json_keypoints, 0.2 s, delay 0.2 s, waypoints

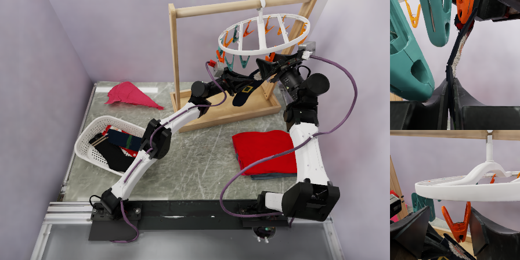R 404 -249 480, 83 49 29, 51 -86 0, 53. L 423 -227 360, 1 -83 56, -100 -1 1, 7. Camera -176 5 957, 52 -2 -85, 0 -100 2
{"right": {"points": [304.7, -307.7, 445.2, 385.2, -217.9, 479.9, 422.4, -281.0, 479.8]}, "left": {"points": [421.5, -127.6, 292.7, 409.7, -227.2, 360.1, 436.7, -226.9, 359.7]}}

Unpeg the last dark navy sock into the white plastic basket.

{"right": {"points": [307.9, -308.3, 440.2, 390.2, -219.5, 472.9, 426.3, -282.2, 472.1]}, "left": {"points": [419.4, -127.4, 294.2, 411.7, -225.4, 363.6, 431.7, -225.0, 363.6]}}
